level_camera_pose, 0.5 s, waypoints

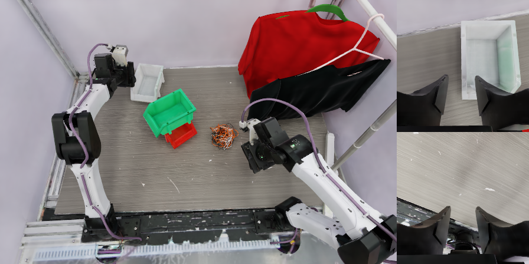R 192 771 296, -20 91 36, 87 0 49, 44. L -312 784 694, 15 55 82, 98 -1 -17, 45. Camera 902, -1 88 48, 100 1 0
R548693324480591536587500549044 L422696424515555582598499483045

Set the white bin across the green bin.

R548693324480591536587500549045 L423709432515554583599500483045
